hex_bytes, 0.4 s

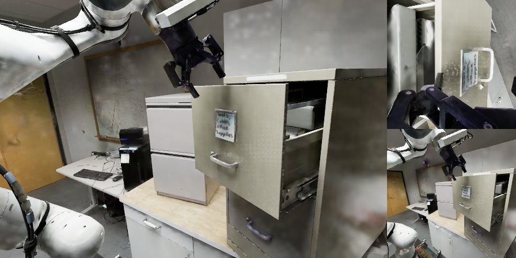R 42 13 492, 51 86 8, -75 49 -44, 87. Camera 756, -1 23 97, 100 5 0

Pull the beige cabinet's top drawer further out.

7E272C86A7767FE7E6015
